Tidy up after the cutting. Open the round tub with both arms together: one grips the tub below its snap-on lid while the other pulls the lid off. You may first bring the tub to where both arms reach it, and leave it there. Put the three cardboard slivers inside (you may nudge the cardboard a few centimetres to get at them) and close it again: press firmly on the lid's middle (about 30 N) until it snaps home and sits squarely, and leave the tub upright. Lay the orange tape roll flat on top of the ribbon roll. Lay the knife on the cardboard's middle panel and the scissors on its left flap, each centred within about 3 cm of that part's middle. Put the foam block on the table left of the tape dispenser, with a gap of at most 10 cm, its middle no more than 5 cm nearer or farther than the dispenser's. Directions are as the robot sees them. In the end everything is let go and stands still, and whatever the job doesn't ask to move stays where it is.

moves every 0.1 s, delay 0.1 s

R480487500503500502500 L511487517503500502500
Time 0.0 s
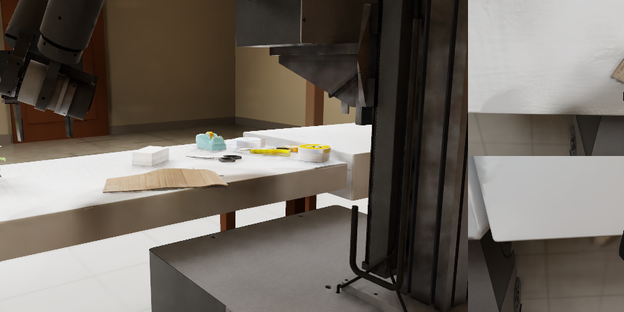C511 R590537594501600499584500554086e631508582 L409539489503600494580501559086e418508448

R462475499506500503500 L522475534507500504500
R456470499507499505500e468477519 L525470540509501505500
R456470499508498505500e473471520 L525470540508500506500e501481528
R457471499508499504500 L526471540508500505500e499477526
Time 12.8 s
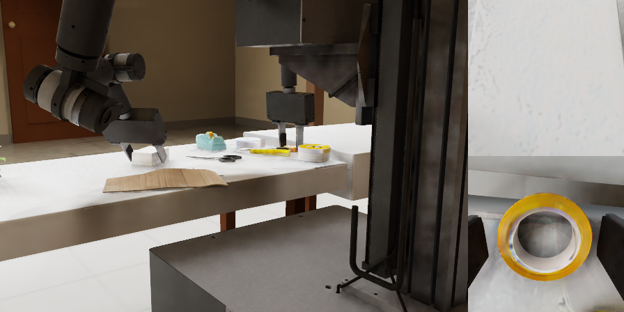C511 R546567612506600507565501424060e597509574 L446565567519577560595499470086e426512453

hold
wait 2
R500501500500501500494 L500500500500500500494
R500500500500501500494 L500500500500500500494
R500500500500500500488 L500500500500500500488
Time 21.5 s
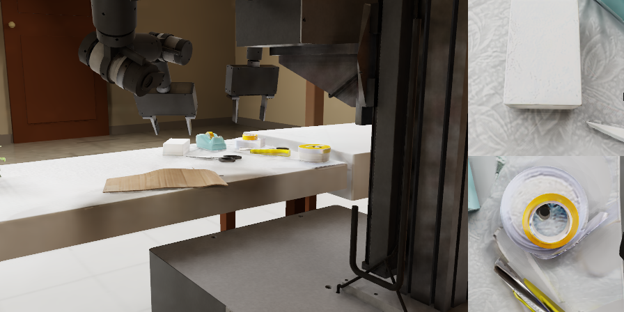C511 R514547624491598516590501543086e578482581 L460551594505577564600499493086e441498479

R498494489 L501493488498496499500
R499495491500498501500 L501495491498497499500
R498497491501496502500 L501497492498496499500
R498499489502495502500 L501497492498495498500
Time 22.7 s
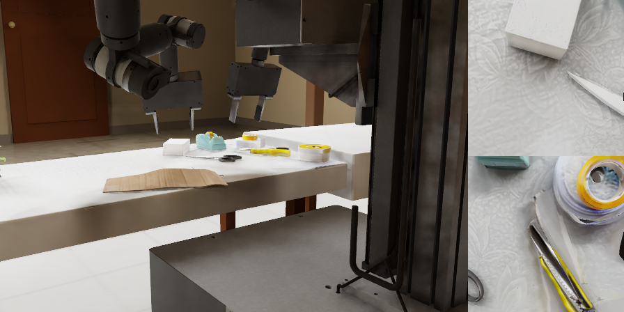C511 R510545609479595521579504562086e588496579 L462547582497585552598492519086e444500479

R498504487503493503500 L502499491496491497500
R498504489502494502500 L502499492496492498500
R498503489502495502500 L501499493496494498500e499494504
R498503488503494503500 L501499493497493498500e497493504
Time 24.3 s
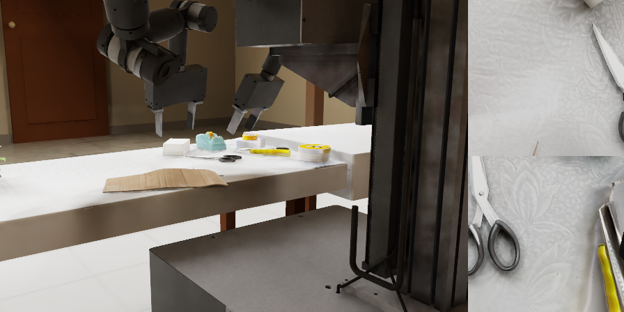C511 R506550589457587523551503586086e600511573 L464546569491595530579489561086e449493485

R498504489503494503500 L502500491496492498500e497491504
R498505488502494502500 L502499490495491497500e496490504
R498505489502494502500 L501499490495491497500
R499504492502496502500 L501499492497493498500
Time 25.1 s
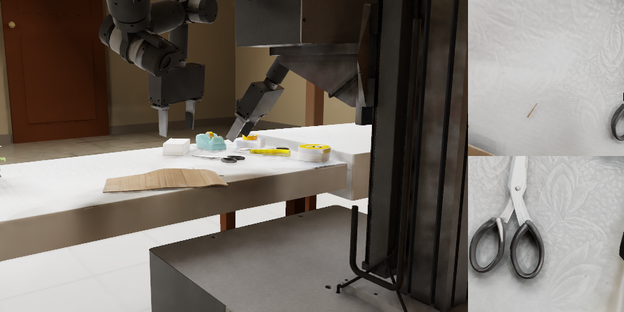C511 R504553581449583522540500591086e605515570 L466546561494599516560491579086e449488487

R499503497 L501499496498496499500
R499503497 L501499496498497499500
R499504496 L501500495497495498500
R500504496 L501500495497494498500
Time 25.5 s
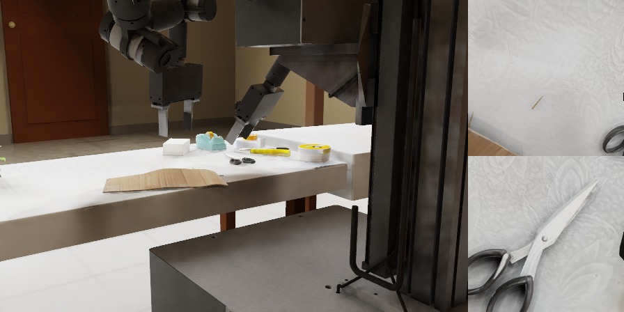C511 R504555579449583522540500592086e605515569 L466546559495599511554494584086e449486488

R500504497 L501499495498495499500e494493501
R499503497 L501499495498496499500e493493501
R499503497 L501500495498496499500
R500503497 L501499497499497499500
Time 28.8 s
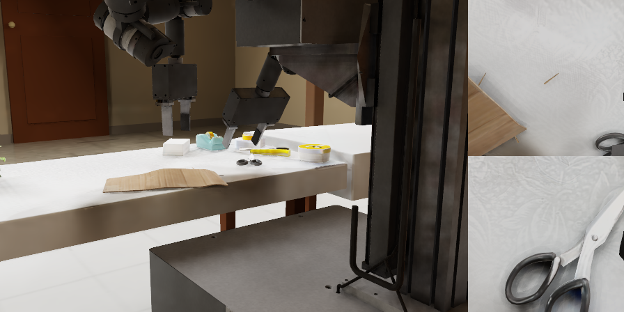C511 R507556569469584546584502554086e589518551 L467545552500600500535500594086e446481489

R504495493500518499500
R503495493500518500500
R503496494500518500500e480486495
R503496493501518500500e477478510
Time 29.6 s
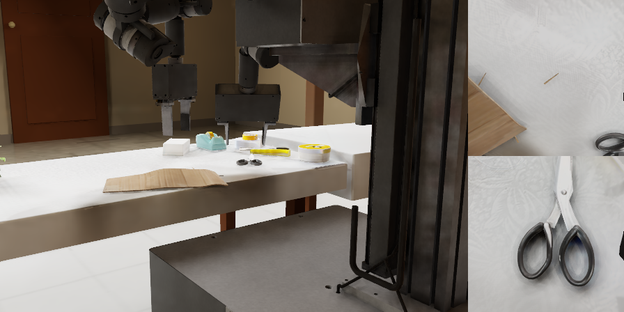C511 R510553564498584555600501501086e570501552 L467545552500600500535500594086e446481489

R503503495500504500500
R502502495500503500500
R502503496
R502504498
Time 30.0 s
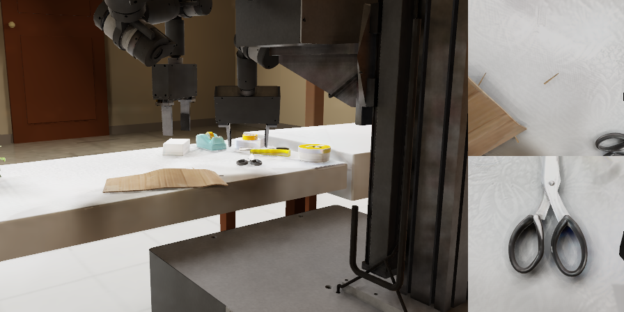C511 R512555562502583555600501495086e567495555 L467545552500600500535500594086e446481489

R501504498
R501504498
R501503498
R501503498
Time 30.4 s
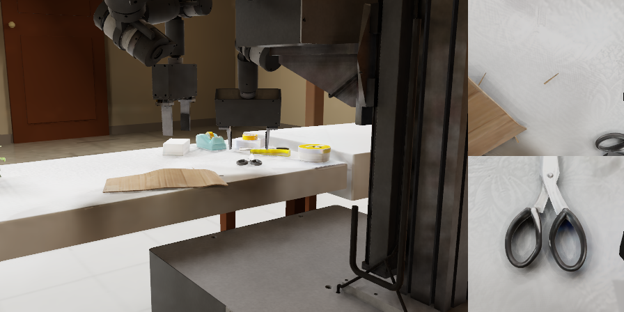C511 R512556561502583555600501495086e567495555 L467545552500600500535500594086e446481489

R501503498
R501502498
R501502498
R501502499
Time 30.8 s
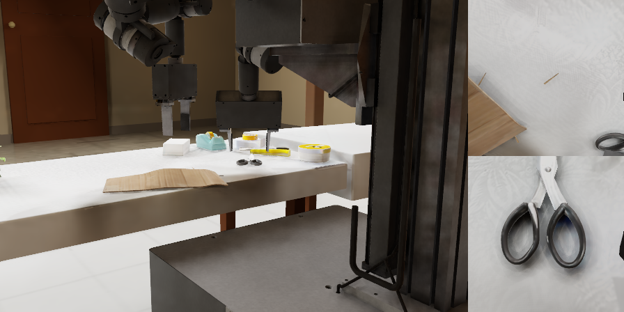C511 R513557560502583555600501495086e567495554 L467545552500600500535500594086e446481489

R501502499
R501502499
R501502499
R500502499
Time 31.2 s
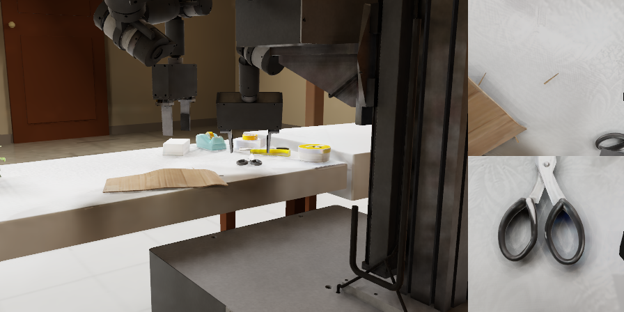C511 R513558559502583555600501495086e567496554 L467545552500600500535500594086e446481489

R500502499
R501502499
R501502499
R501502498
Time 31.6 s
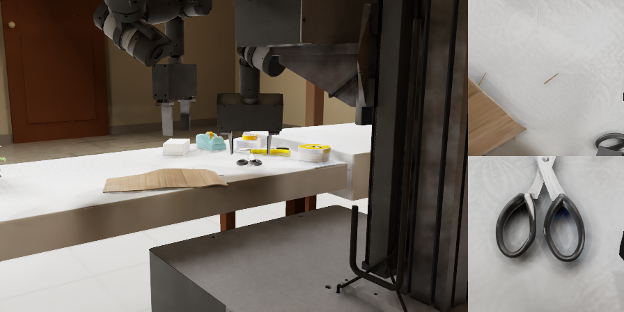C511 R513559559502583555600501496086e567496554 L467545552500600500535500594086e446481489

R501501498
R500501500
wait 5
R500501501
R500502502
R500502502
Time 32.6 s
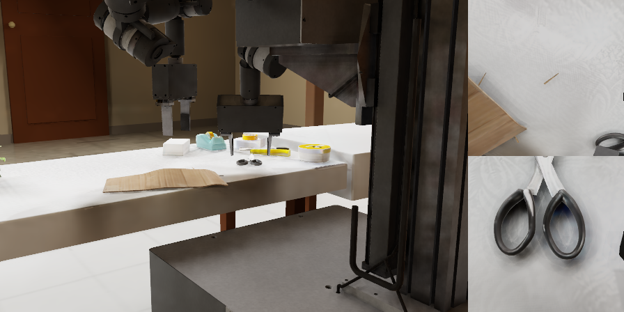C511 R513560558502584555600501496086e567497554 L467545552500600500535500594086e446481489

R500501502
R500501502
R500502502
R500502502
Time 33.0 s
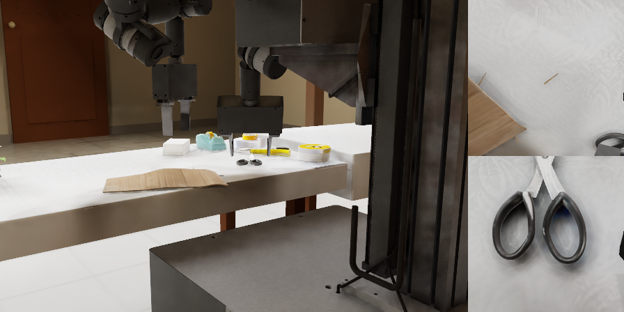C511 R513560559502584555600501496086e568497554 L467545552500600500535500594086e446481489

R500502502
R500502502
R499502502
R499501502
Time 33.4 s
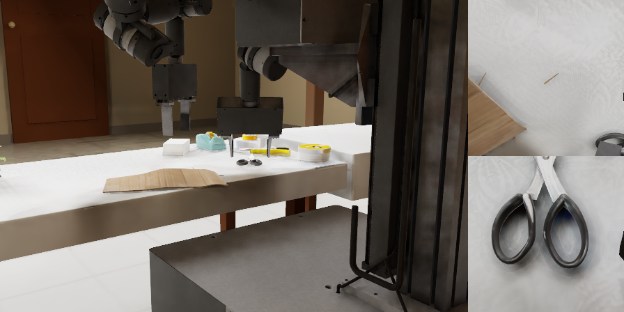C511 R513561560502584555600501496086e568497554 L467545552500600500535500594086e446481489

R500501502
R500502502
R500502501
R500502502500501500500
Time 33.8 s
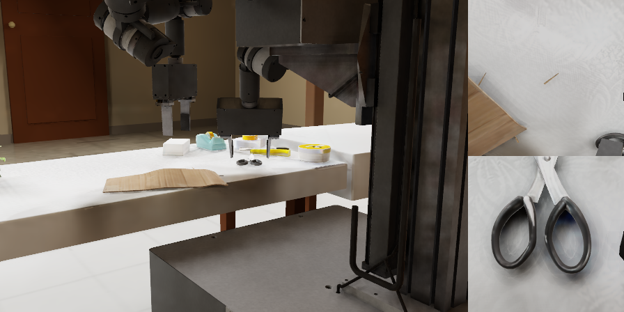C511 R513562561502584555600501496086e568497554 L467545552500600500535500594086e446481489

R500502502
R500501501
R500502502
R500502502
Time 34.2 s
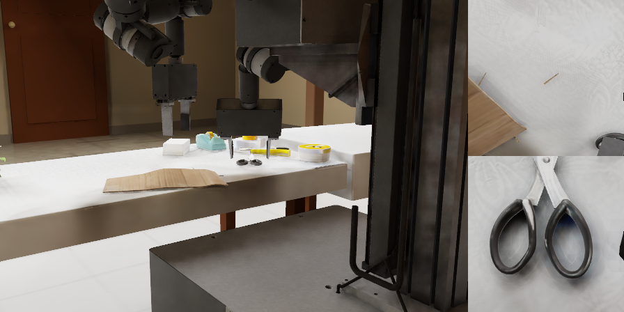C511 R513562562502583555600501495086e568497555 L467545552500600500535500594086e446481489

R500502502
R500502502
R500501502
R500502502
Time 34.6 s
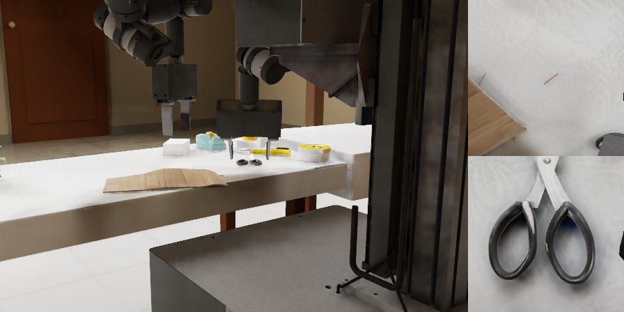C511 R513563562502584555600501495086e569497555 L467545552500600500535500594086e446481489

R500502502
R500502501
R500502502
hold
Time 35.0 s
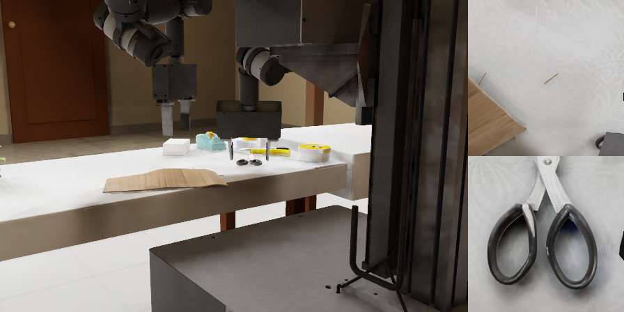C511 R513564563502584555600501495086e569498555 L467545552500600500535500594086e446481489

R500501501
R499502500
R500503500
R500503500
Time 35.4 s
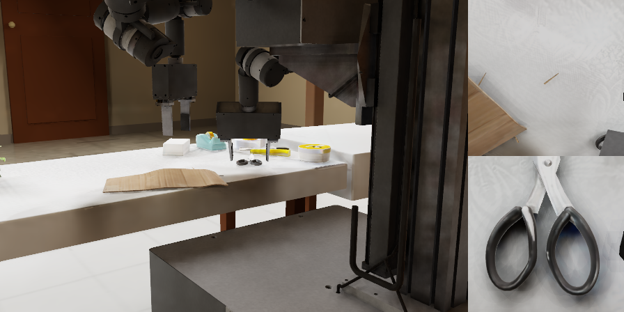C511 R513564563502583555600501495086e569498555 L467545552500600500535500594086e446481489

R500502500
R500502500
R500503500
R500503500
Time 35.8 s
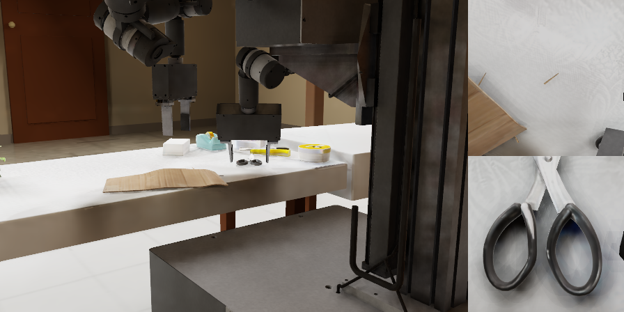C511 R513565563502584555600501495086e569498555 L467545552500600500535500594086e446481489

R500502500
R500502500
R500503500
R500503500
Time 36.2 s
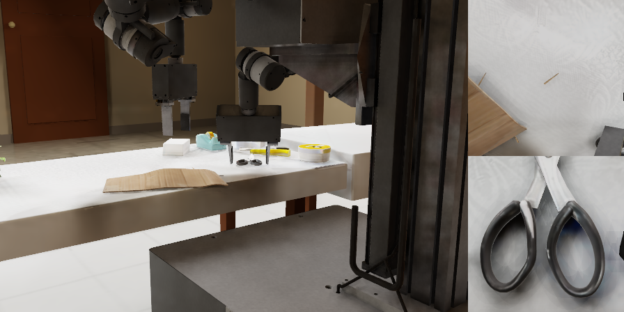C511 R513566563502584555600501495086e569498555 L467545552500600500535500594086e446481489

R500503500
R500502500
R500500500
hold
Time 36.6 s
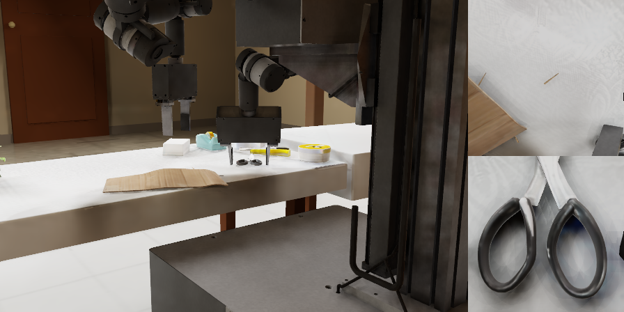C511 R513567563502583555600501495086e569499554 L467545552500600500535500594086e446481489

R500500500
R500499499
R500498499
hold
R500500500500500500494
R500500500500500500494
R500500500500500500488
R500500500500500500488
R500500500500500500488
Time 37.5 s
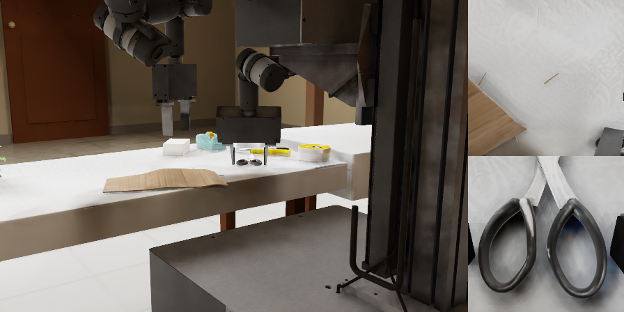C511 R513567563502583555600501495074e569499554 L467545552500600500535500594086e446481489

R500500500500500500488
R500500500500500500488
R500500500500500500494
R500500500500500500494
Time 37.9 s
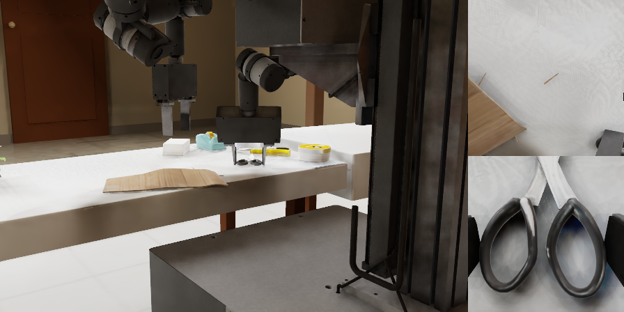C511 R513567563502583555600501495067e569499554 L467545552500600500535500594086e446481489

R501500500500500500494
R500500500500500500504
hold
hold
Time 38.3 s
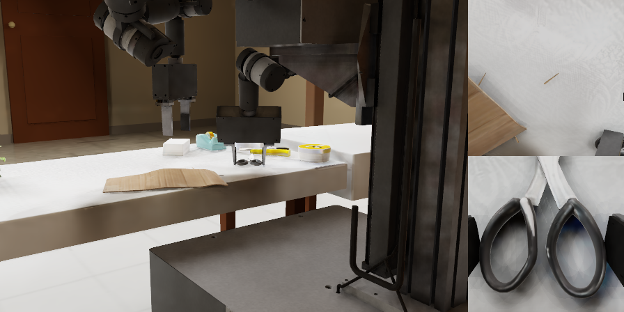C511 R513567563502584555600501495067e569498555 L467545552500600500535500594086e446481489

R501478500
R500455500
R494468498500491500500
R490487496500484500500
R489493496500482500500
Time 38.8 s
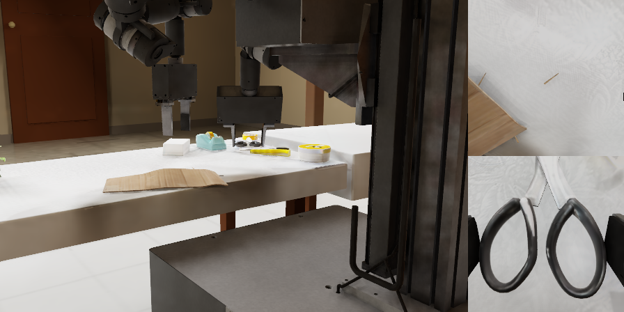C511 R512554562498584555600500504067e568495558 L467545552500600500535500594086e446481489

R488493496500482500500
R489493495500482500500
R488494495500482500500e509506508
R488496496500483500500e510508506
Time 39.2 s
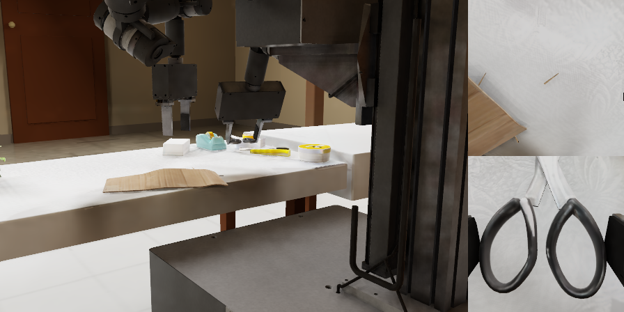C511 R507552560483584552595500532067e571494563 L467545552500600500535500594086e446481489

R488497495500483501500
R493498497500490501500
R493498497500491500500
R488498495500485500500e507505504
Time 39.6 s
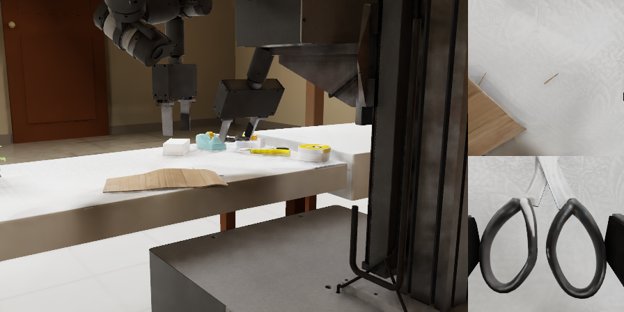C511 R502550558472584547586501551067e574496566 L467545552500600500535500594086e446481489

R492499497500490500500e507508501
R493499496500490500500
R488498494500484500500
R492499497500490500500
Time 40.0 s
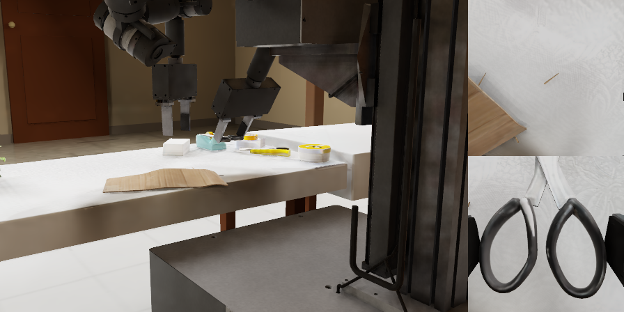C511 R498550556463584541574500567067e576497568 L467545552500600500535500594086e446481489

R493498497500490500500e507506502
R489498494500484500500e509507503
R492499496500490500500
R492499497500490500500
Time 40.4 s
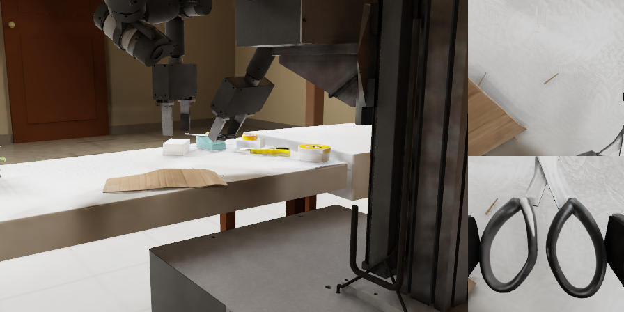C511 R494549554456583533560500580067e579497570 L467545552500600500535500594086e446481489

R489499495500486500500
R493499497500490500500e506506501
R493500497500495501500e503509495
R492502495499497500500
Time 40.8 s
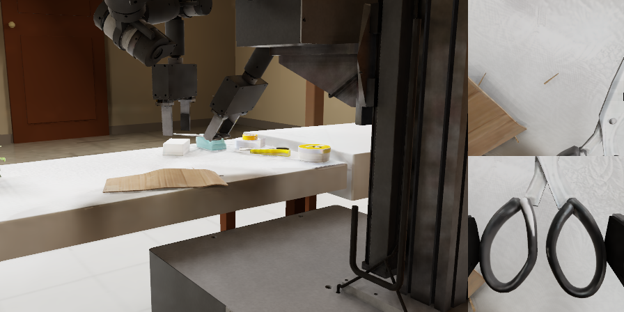C511 R491548553451583526547500588067e581498572 L467545552500600500535500594086e446481489

R491500496500497500500
R492500496500497500500
R493500497500497500500
R494500497e499505494
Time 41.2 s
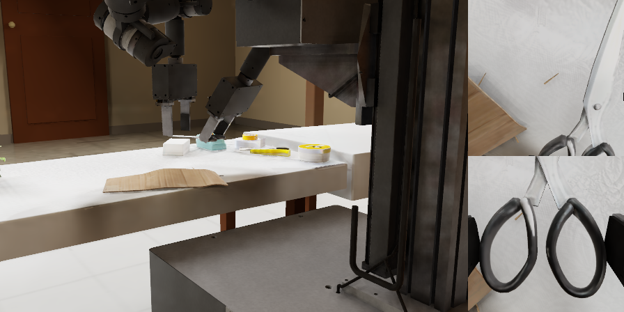C511 R487549551450583524543500590067e580498570 L467545552500600500535500594086e446481489

R494500497500498500500e499507493
R495501497
R495500498500498500500
R496500498
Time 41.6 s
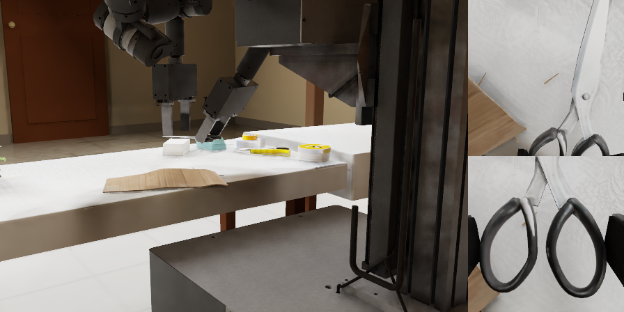C511 R485549550449583522540500592067e579499569 L467545552500600500535500594086e446481489

R496500498500498500500
R496500498
R497500499
R497500498
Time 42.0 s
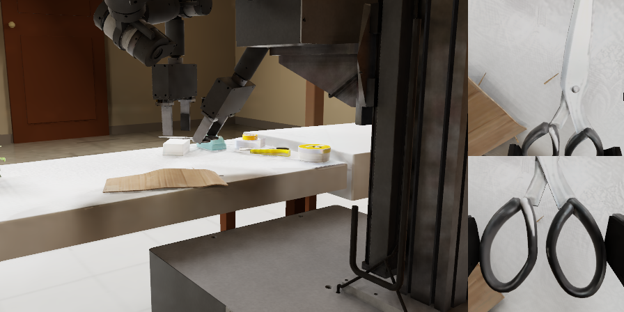C511 R483549549449583521538500592067e578499568 L467545552500600500535500594086e446481489

R497500498500499500500
R498500499e501504497
R498500499500499500500e501505496
R498501499
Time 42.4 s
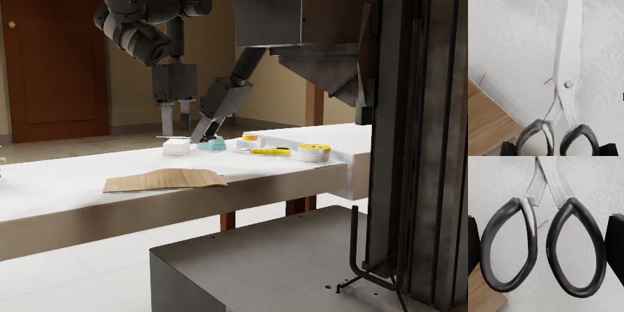C511 R482549549448583520537500593067e578499567 L467545552500600500535500594086e446481489

R498500499500499500500
R498500499
R497500499500499500500
R497500499
